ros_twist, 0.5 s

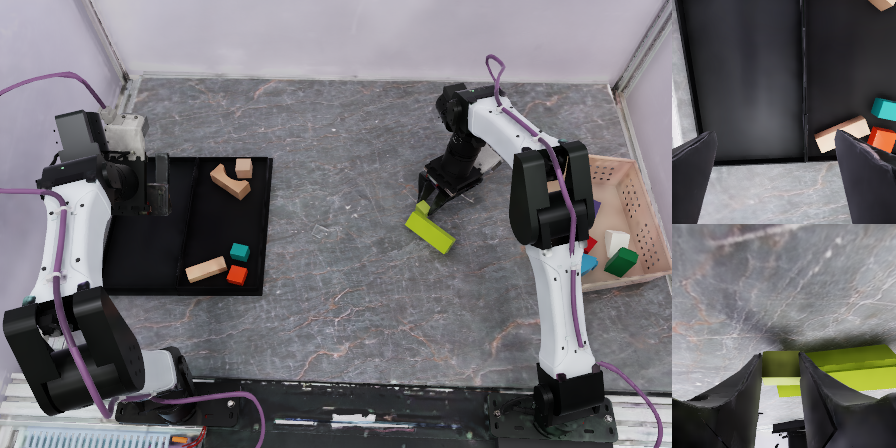R 397 -125 25, -13 13 -98, -79 -61 2, 26. L 300 384 160, 57 0 -82, 0 -100 0, 83. Camera -184 24 955, 50 3 -87, 4 -100 -1

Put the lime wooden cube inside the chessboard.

right_twist: {linear: {x: -0.005, y: 0.100, z: 0.037}, angular: {x: 0.07, y: -0.52, z: 0.46}}
right_gripper: {position: 0.000}
left_twist: {linear: {x: -0.001, y: 0.000, z: 0.000}, angular: {x: 0.00, y: 0.00, z: 0.00}}
left_gripper: {position: 0.084}
